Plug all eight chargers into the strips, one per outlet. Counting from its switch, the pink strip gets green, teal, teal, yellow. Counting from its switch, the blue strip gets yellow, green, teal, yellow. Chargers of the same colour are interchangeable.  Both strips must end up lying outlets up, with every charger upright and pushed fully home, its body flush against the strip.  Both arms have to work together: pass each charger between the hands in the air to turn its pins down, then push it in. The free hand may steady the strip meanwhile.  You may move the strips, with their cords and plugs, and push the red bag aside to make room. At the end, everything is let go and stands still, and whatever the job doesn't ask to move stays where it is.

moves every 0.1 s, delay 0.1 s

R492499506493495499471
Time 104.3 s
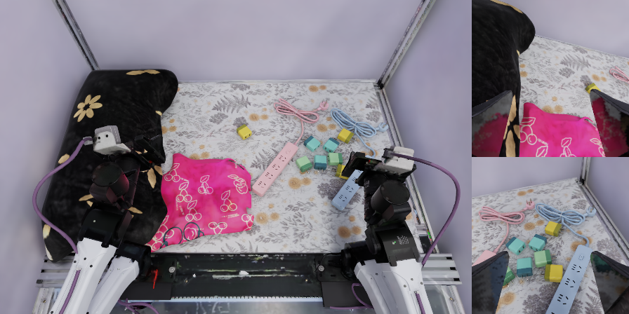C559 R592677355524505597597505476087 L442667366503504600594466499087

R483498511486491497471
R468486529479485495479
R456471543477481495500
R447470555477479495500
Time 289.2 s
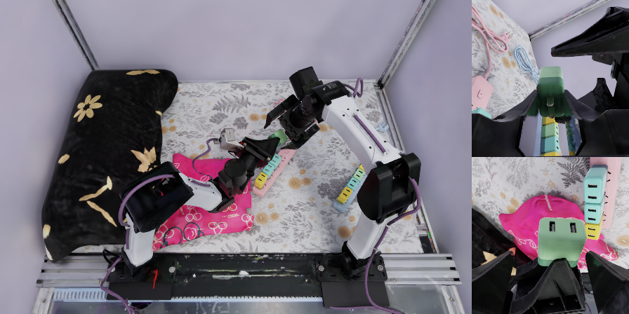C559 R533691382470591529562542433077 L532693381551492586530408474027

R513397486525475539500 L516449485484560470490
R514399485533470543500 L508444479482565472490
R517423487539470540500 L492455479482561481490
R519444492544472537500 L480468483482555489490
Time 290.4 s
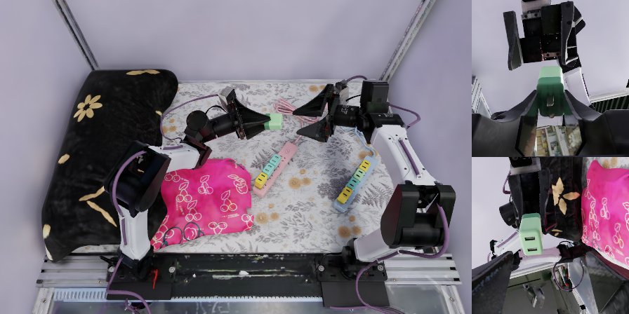C559 R544671381412528539526596492078 L526670381595479524479402499027

R466491500506495503500 L502503503
R475497500503496502500 L501501502
R488499502501499501479
R493500502501499501479 L499498500
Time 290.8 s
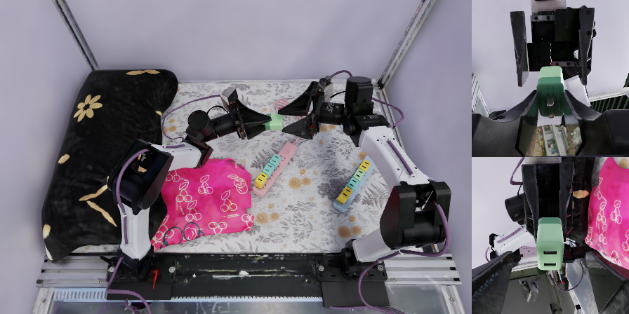C559 R534669381409524535525597498075 L527671382595479523478402501027

R496498501501500501485
R496498499
R497498499
R497498498
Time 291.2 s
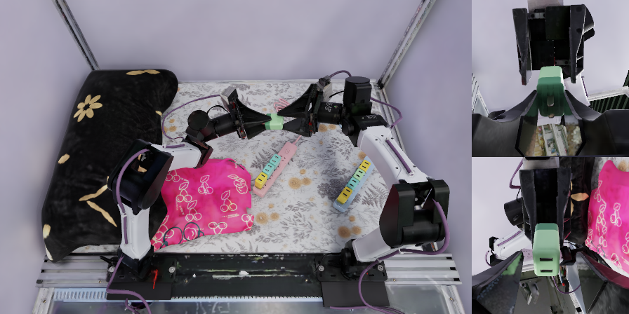C559 R534670382410524536525597498057 L527670382595479523478402501027

R497497498
R497497498
R498497498
R499497498
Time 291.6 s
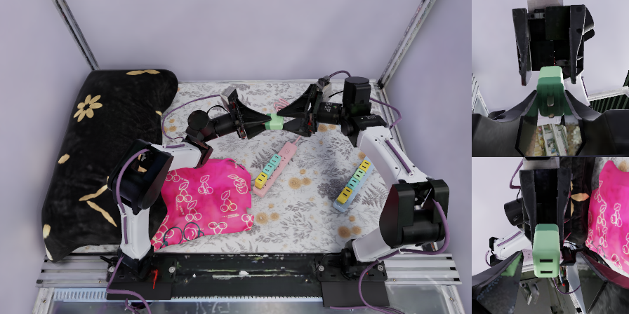C559 R533670382410524536525597498057 L527670382595479523478402501027

R499498498
R500498498
R500498498
R500498498
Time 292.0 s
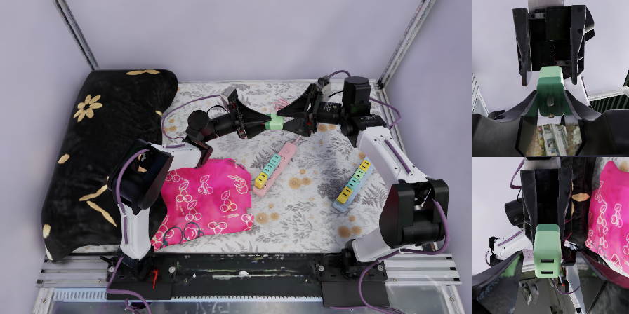C559 R533669382409523536524597498057 L527670382595479523478402501027

R500498498
R500498498
R500498498
R500499498
R500499498
R500499499
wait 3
R500499500500500500460
R500499500500500500460
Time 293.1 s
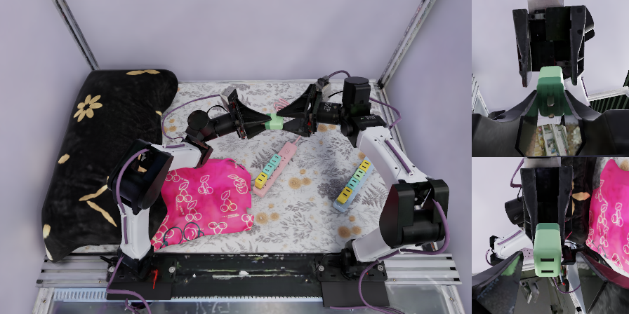C559 R533669381409523535524597498051 L527670382595479523478402501027

R500499500500500500467
R500499500500500500487
R499499500500500500487
R499499500500500500487
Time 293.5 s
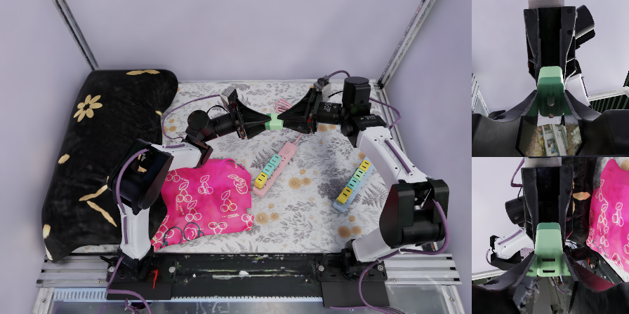C559 R533669381409523535524597498026 L527671382595479523478402501027

R500499500 L500500500500500500518
L500500499500500500518
R502502499498501499490 L494498494502501499516
R505505498497501498490 L489496489503503498500
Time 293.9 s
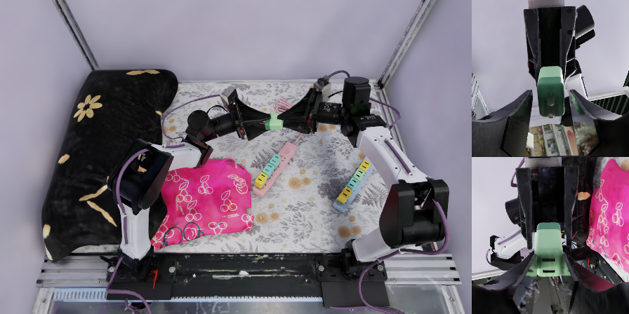C559 R533669381409523535524597498026 L527671382595479523478402501043

R511522510487511490490 L472502487502502499500
R518537522479520482490 L458505486
R520554532471528468490 L462504488501501500500
R521568539466531458490 L473500491502501500500
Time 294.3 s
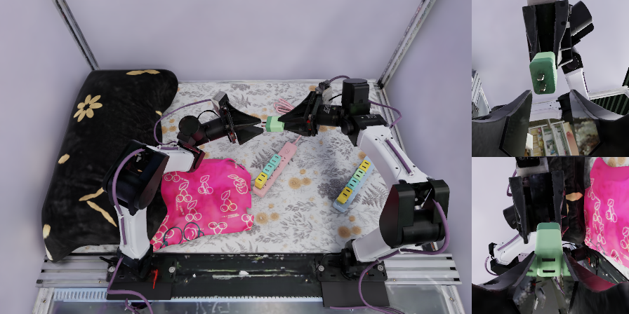C559 R535674384417537541532593482026 L516674381594479526478402502044

R526580529464529448490 L491496490502503500500
R534587513462525442490 L499496490502503500500
R548580495465520437490 L502497490501504500500
R559567483468516433490 L503498491501503500500
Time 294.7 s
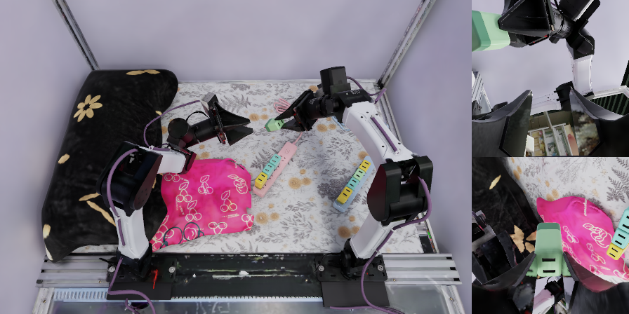C559 R537691393447575540557566450026 L513674381594479526478402500044

R550550484476509441490 L502498492501503500500
R539536489483503449490 L503498492501503500500
R522531494489499465490 L502498493
R510530498493497476490 L501498495
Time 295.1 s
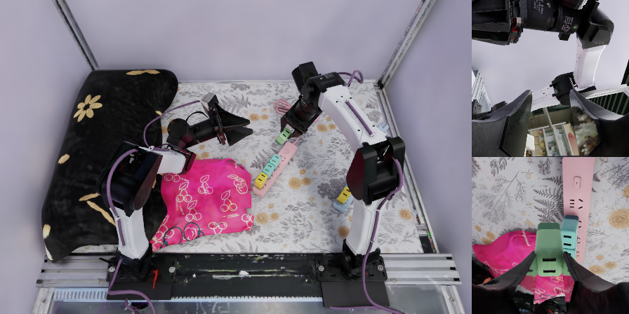C559 R544704392491597524574523437026 L513674380594479525478402500044

R508526495494498485490 L501499496
R507521496496498489490 L501500498
R508515497497499491490 L502501499
R509513497497499491490
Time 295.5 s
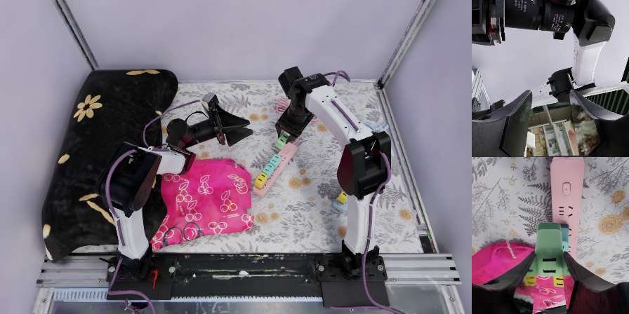C559 R543709392501598521578512439026 L513673379595478524478403500044

R510513497497500492490
R510513498497500492490
R511513498497500493490
R511513498497500493490
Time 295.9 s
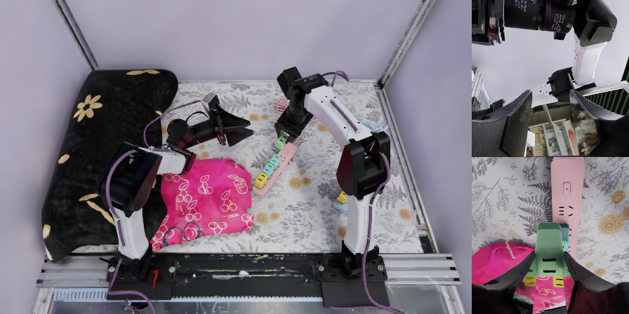C559 R542709391501598521578512439026 L513673379595478524478403500044

R511513498496500493490
R510513497496500493490
R508510497497500495490
R505504497498500497490
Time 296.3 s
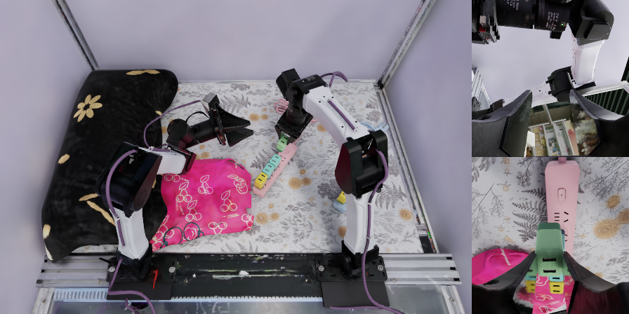C559 R544712392506598519579508439026 L513673379595478524478403500044

R503499497
R501497497
R501498498
R500498499
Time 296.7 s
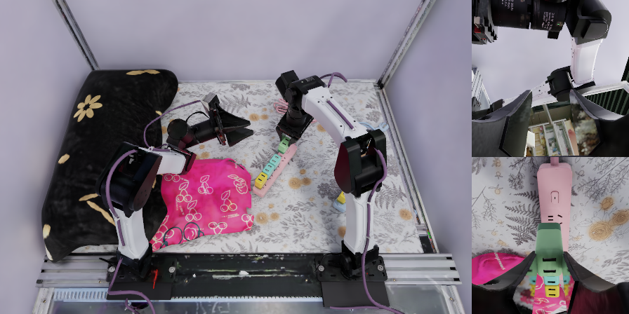C559 R545713391508598518579505439026 L513673379595478524478403500044

R499497500
R499497500
R499497500
R499497501
R499498501
R499498501
R499498501
R499498501
R499498501
R499498501
R499498501
R499498501
R499498501
R498501501
R497504502
R495512500498499500490
R493519499497498499490
R492522498496498499490
R492525497495498498490
R494524497495498498490
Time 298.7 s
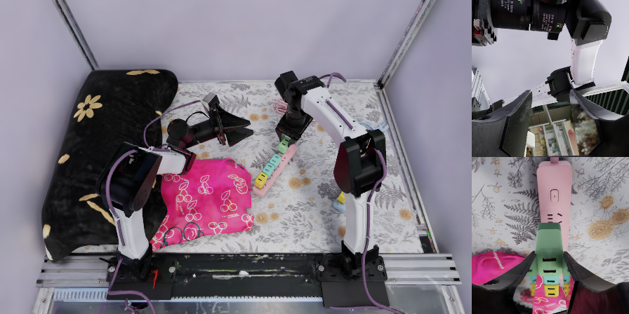C559 R544713390508598517579504439026 L513673379595478524478403500044

R496522498496499499490
R497517499497499499490
R497515499
R497514500
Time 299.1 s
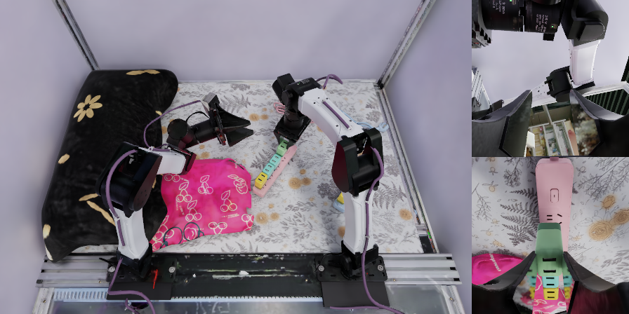C559 R544716390509598515580502440026 L513673379595478524478403500044

R497514500
R497513499
R498511499
R499505499
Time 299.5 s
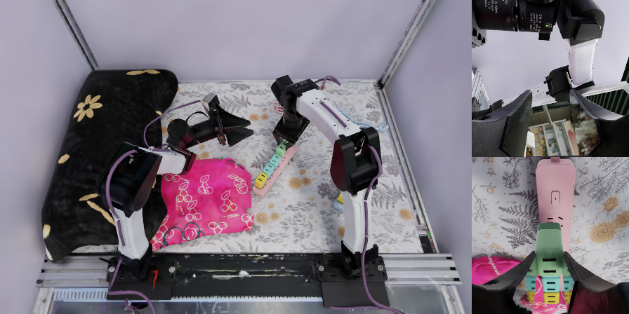C559 R543718390509599514580501440026 L513673379595478524478403500044

hold
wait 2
R500501499
R500504499499500500490
R500506499498500499490
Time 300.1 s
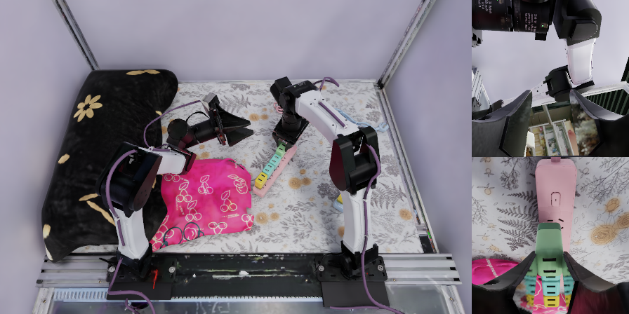C559 R543720390509599513580500440026 L513673379595478524478403500044

R500507498
R501509498497500499490
R501509498497500499490
R501510498
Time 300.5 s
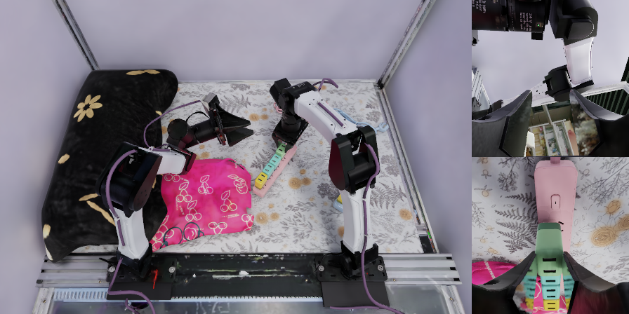C559 R543722390510599512580499440026 L513673379595478524478403500044

R501512498
R503519494496500498490
R506525491494500496490
R507530488492500495490
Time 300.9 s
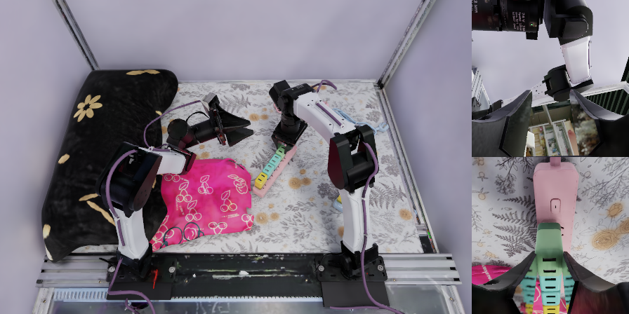C559 R543724390510599512581499441026 L513673379595478524478403500044

R509535485490501494490
R511539482488501493490
R512540480487501492490
R512540480487501492490
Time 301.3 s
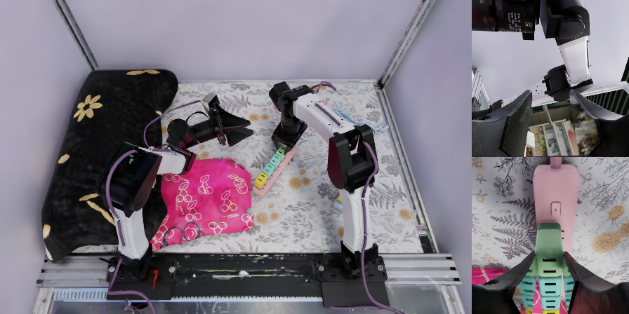C559 R543725390510599512581499441026 L513673379595478524478403500044

R512540480487501492490
R512540480487501492490
R512540480487501492490
R512540480487501492490
R512540480487501492490
R512540480487501492490
R512540480487501492490
R506519490493500496518
R500498500499500499518
R502496495497500498516
R503484493497500498500
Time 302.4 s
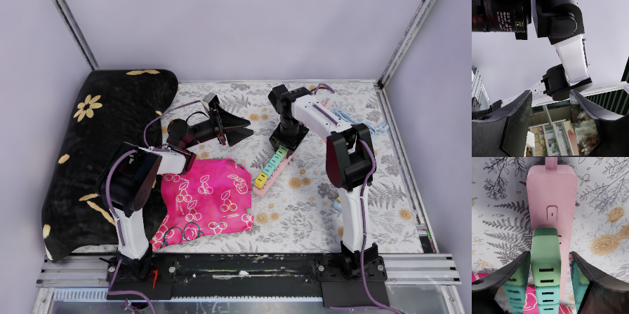C559 R543728389512599508581496441043 L513673379595478524478403500044

R505466497500501499500
R507451500502502500500
R519435508510506503500
R532424513517509506500
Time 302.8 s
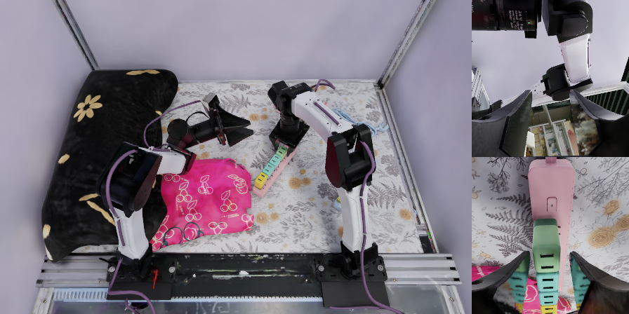C559 R543723389511599509581496441043 L513673379595478524478403500044

R552420506523514507500
R566418500527518508500
R573433485527519506500
R571447480528520505500
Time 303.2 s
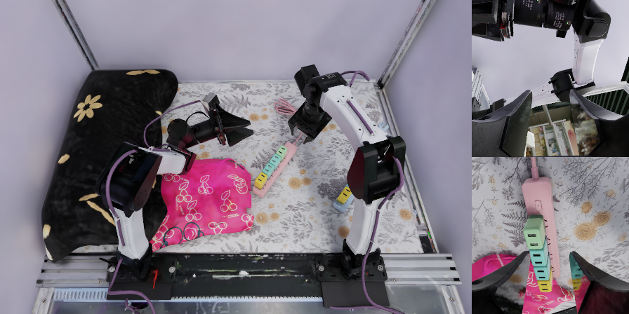C559 R558703389508597525572512431043 L513673379595478524478403500044

R555469479521516503500
R540482483515512501500
R523489493511507500500
R514495498507505500500
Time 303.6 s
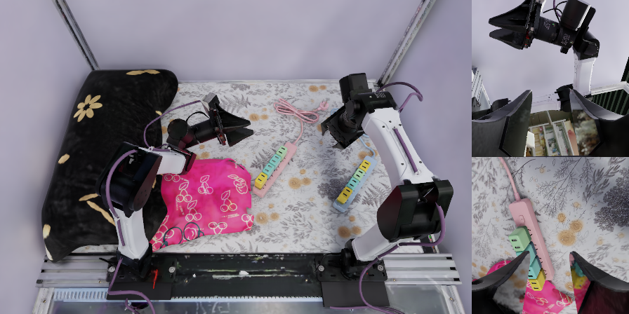C559 R575694379510591539559526424043 L513673379595478524478403500044

R509494502506503500500
R508490504506503500500
R506489505507502500500
R505489504506502500500
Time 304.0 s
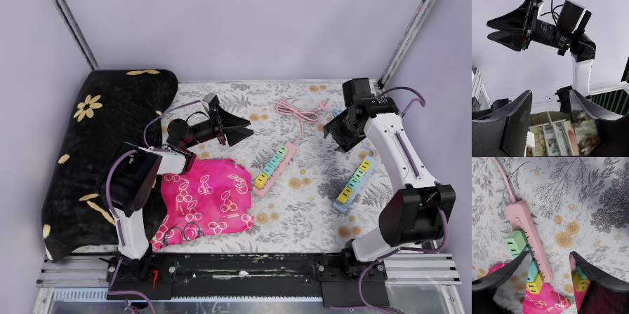C559 R576696378511591539558526423043 L513673379595478524478403500044

R505489504506502500500
R505489504506502500500
R505490503505502500500
R503493502503501500500
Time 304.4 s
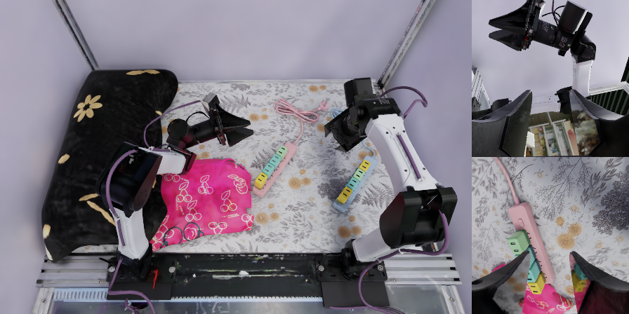C559 R577694379511590542558529424043 L513673379595478524478403500044

R502498501
hold
hold
hold
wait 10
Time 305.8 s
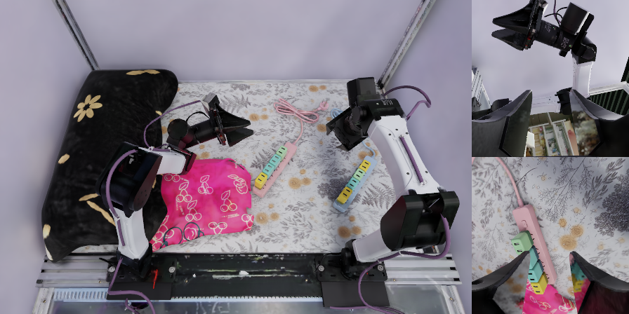C559 R577693379511589544557530424043 L513673379595478524478403500044

hold
hold
hold
hold
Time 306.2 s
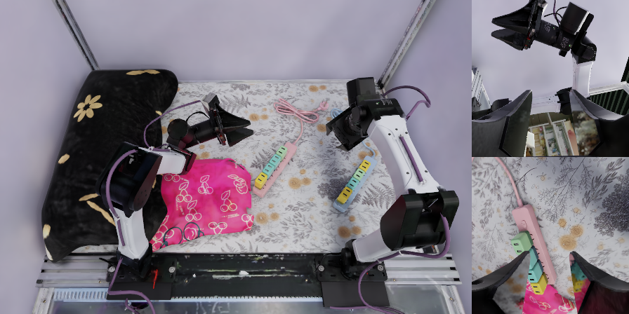C559 R577693379511589543557530424043 L513673379595478524478403500044

done
